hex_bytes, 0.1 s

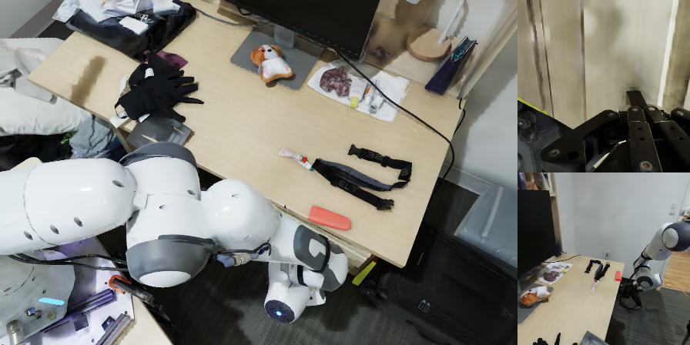R 186 1095 327, 40 64 66, 32 -77 55, 0. Camera 931, 0 89 45, 100 0 0

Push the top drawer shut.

8008218337EF7FE7FEFF3
